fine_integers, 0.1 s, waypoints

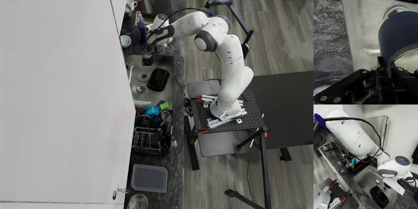R 463 -520 272, 30 -8 -95, 28 96 1, 7. Camera 524 559 1489, -5 -44 -89, -99 12 0
46301,-52038,27167,3977,28003,-559,703

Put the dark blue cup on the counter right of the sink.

44626,-57420,28008,3892,27784,-650,0
